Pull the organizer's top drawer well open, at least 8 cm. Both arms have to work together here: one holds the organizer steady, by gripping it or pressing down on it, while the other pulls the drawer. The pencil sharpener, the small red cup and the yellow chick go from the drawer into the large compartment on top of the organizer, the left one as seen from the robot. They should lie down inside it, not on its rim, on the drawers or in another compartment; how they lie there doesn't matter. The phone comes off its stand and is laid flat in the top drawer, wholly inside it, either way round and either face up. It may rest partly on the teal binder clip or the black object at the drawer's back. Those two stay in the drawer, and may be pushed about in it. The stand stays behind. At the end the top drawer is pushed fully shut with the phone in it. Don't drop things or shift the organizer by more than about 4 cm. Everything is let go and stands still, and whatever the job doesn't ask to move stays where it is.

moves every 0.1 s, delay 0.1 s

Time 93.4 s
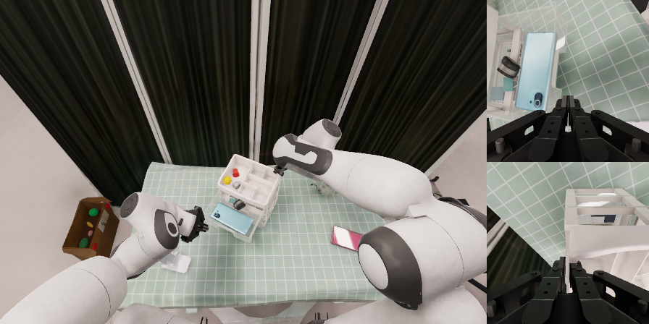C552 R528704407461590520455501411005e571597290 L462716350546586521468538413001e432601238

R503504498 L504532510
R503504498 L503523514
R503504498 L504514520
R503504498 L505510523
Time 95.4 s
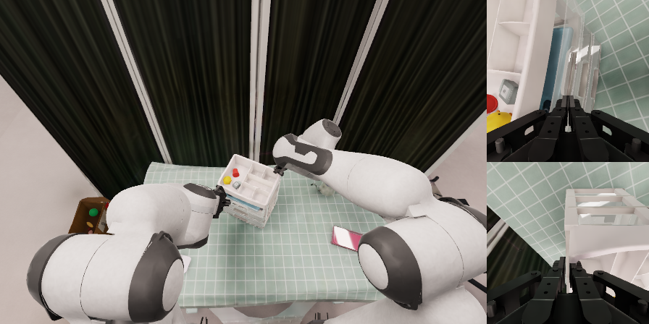C552 R528704407461590520455501411005e571597290 L481724381553577536477554419001e448596279

R503504498 L498507512
R503504498 L498507512
R503504498 L499507513
R503504498 L498507511
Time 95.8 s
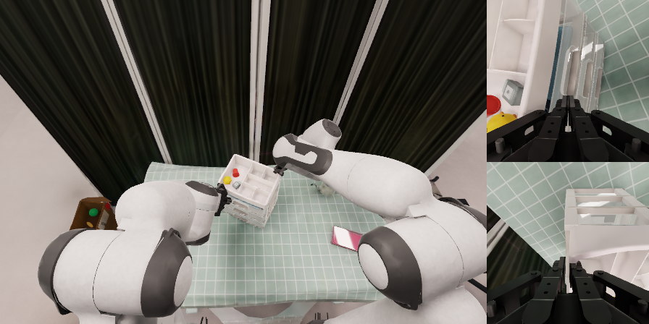C552 R528704407461590520455501411005e571597290 L482724383552577536477554419001e451596281

R503504498 L497507508
R503504498 L495507506
R503504498 L496506506
R503504498 L496506506
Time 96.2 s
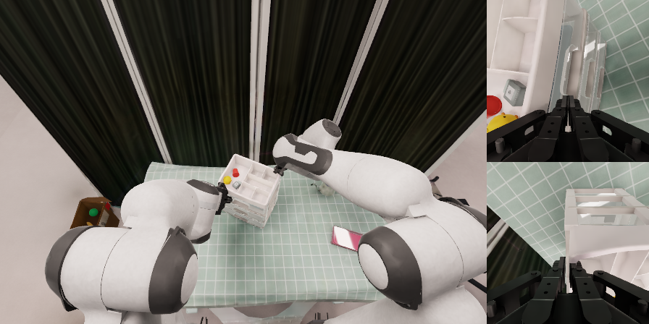C552 R528704407461590520455501411005e571598290 L482725384552577536476554419001e453596282

R503504498 L496506506
R503504498 L496505505
R503504498 L497504504
R503504498 L498502503
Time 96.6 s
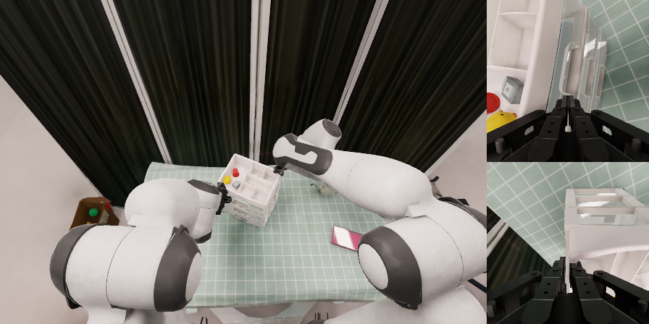C552 R528704407461590520455500411005e571598290 L481726385551578537477554419001e454597283

R503504497 L499501502
R503504497
R503504497
R503504497
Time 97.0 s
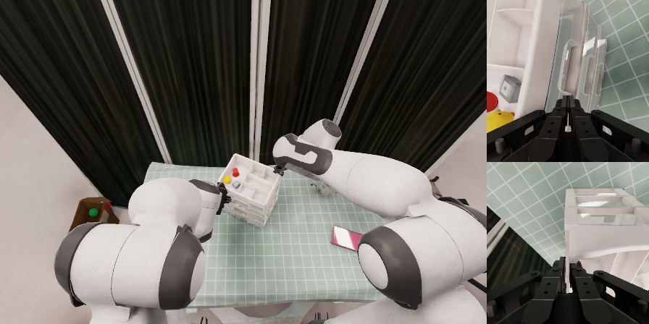C552 R528704407461590520454500411005e571598290 L481726385550578537476554419001e455597283

R503504497
R503504497499501499525 L494492490
R503504497499501499525 L487484478
R503504497499501499523 L485482474
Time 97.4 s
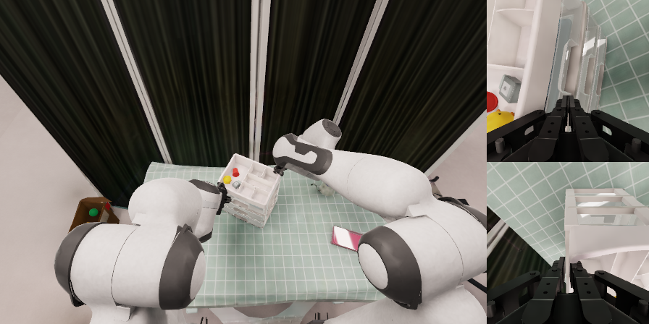C552 R528705407461590520455500411011e571598291 L480726385550578537476554419001e454597283

R505498500500502499515 L486468470500500498540
R507491502502502499507 L488457468500500496540
R507488503 L491455472501499496540
R511479500 L496443478503498496540
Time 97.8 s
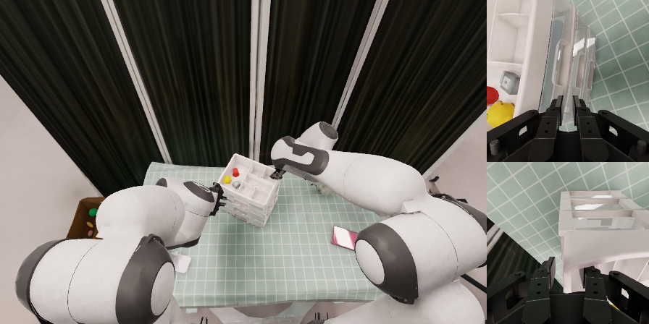C552 R527708406462591518454498411030e571598292 L476721381548581534473551418017e443596276

R515471496 L499436482504498497540
R517465492 L500449485503498498540
R517465488 L501465486503499498540
R516468486 L500482486502500498539
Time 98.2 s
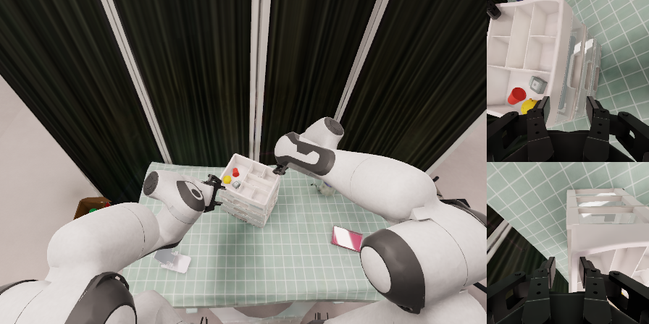C552 R530700407462590521453501412030e572597288 L476707379550579536476553419050e434596262

R512479487 L500492486501500499531
R510484488 L500495487501500500522
R509489489 L499494489501500500514
R509491489498499499500 L499493491501500500506
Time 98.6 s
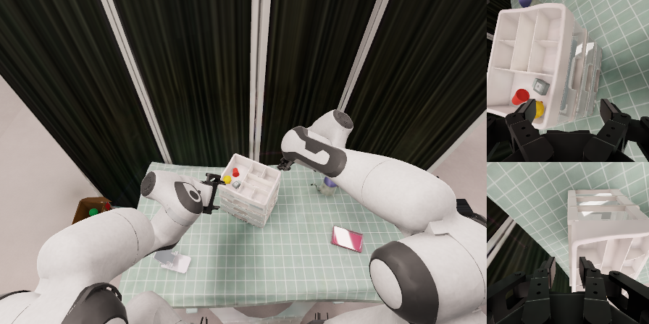C552 R533692406461590522453501412030e573596282 L476706378551578536476553419082e432597259

R509491490 L499492494
R508491490 L499494497
R508491491 L500497499
R507492491
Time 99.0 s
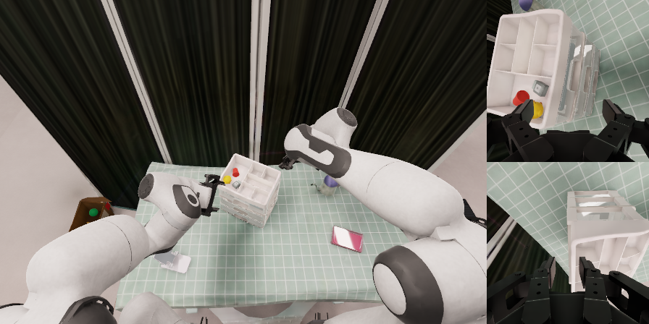C552 R534689405461590522453501412030e574595280 L476704375551578537476554419084e431597255

R508492491 L500502501
R507494492 L500502502
R506497493 L500502503e508498503
R504499493 L500502503
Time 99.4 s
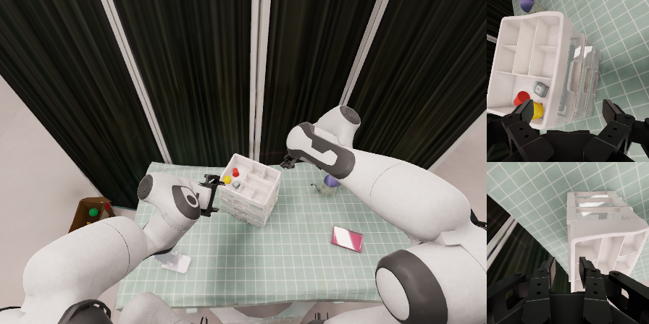C552 R535687404461590522453501412030e574595279 L476703375551577537476554419084e430598254

R504500494498499498500 L499502503
R504501494498499498500 L499503503
R503501494 L499503503
R503500495 L500501503
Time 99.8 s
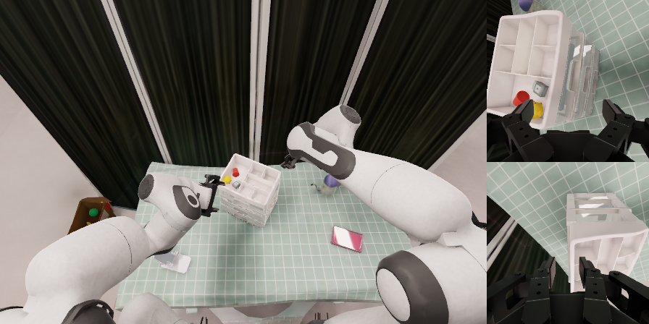C552 R536687403462590521453501412030e574595278 L476704375551578537476554419084e431597254

R502499497 L500500503
R501499498 L500498503
L500498502
hold
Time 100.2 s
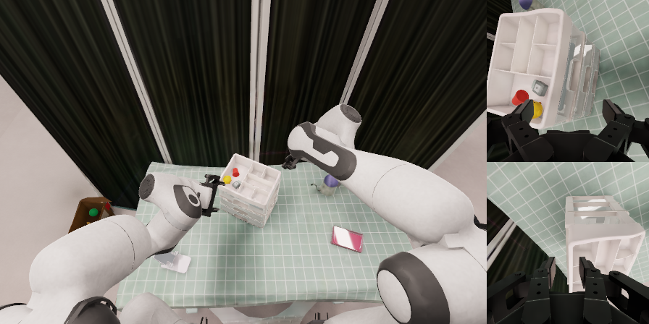C552 R536687403463591520453500412030e575595278 L476704376550578537477553419084e432597255

hold
hold
hold
hold
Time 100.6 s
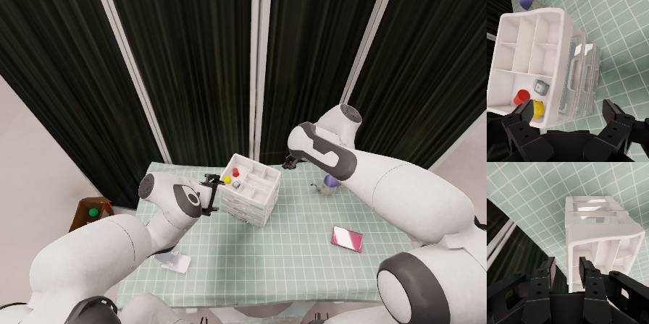C552 R536687402463591520453500412030e575595278 L476704376550578537476554419084e432597255

hold
hold
hold
hold
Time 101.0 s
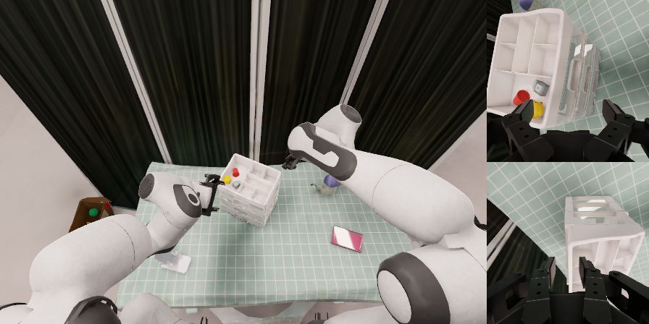C552 R536687402463591520453500412030e575595278 L476704376550578537476554419084e432597255

hold
hold
hold
hold
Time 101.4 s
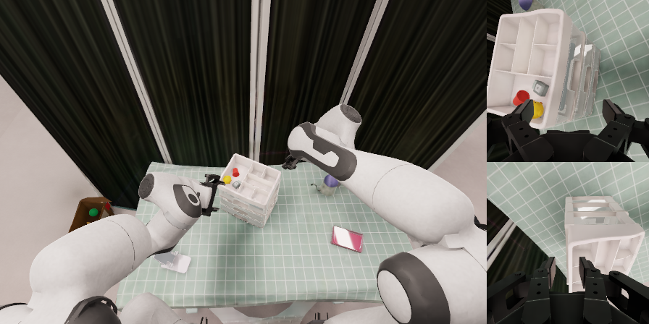C552 R536687402463591520453500412030e575595278 L476704376551578537476554419084e432597255

hold
hold
hold
hold
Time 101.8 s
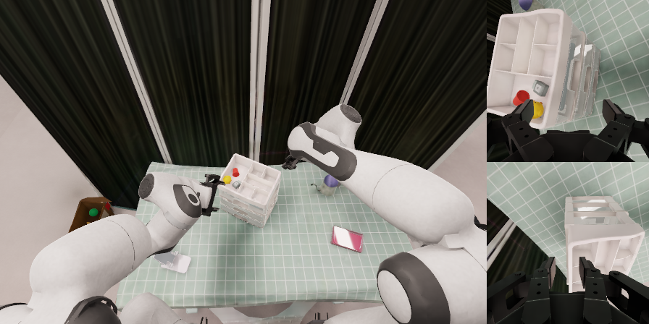C552 R536687402463591520453500412030e575595278 L476704376551578537476554419084e432597255

done
